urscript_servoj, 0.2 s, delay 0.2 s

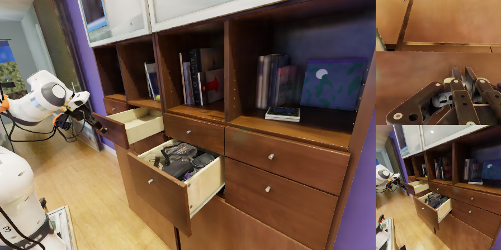R joints 21 -33 32 -160 -14 155 56, 322 317 -75, 52 7 -85, -14 99 -1, 13. Camera 166 -613 238, 55 76 -35, 79 -61 -8
servoj([0.3604, -0.5692, 0.5633, -2.7917, -0.2436, 2.6978, 0.9741])
rq_move(218)

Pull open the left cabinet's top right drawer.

servoj([0.4133, -0.6208, 0.5494, -2.8286, -0.2105, 2.6819, 0.9668])
rq_move(254)
